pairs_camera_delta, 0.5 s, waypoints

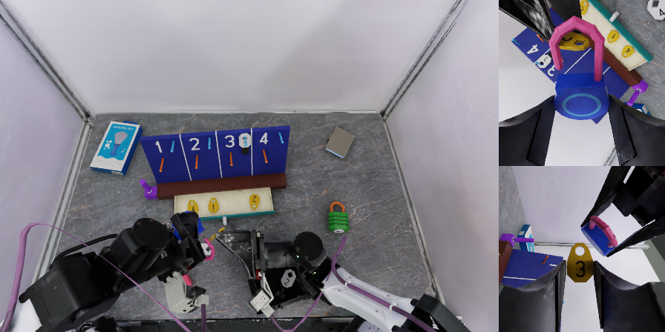R -61 167 634, -100 2 -9, 8 -35 -93, 33. L -136 133 603, 47 -3 88, -68 63 38, 62. Camera 877, 1 -47 -88

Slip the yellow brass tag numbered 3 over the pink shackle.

R: position x=-1 y=-13 z=-15 rotation rx=+3.0 ry=-2.0 rz=+1.3 grip=-33 | L: position x=-9 y=+14 z=+13 rotation rx=-1.2 ry=-3.8 rz=+2.8 grip=-41
